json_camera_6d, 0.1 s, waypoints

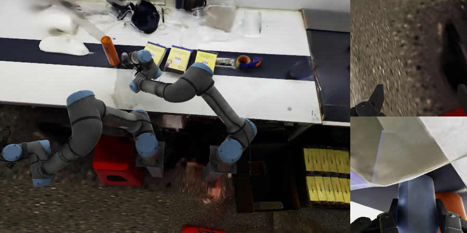R -338 -395 1696, -53 -13 84, -63 72 -29, 47. L -877 227 1377, -46 21 87, 39 -83 40, 88. Camera 1475, 0 -37 -93
{"right": {"position": [-0.338, -0.395, 1.696], "rotation": [0.569, 0.680, 0.462, -0.629, 0.722, -0.288], "gripper": 0.047}, "left": {"position": [-0.877, 0.227, 1.377], "rotation": [-0.802, -0.516, -0.299, 0.385, -0.831, 0.400], "gripper": 0.088}}

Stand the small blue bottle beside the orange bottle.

{"right": {"position": [-0.338, -0.394, 1.699], "rotation": [0.567, 0.683, 0.461, -0.630, 0.720, -0.291], "gripper": 0.007}, "left": {"position": [-0.877, 0.227, 1.377], "rotation": [-0.798, -0.525, -0.296, 0.396, -0.827, 0.400], "gripper": 0.088}}
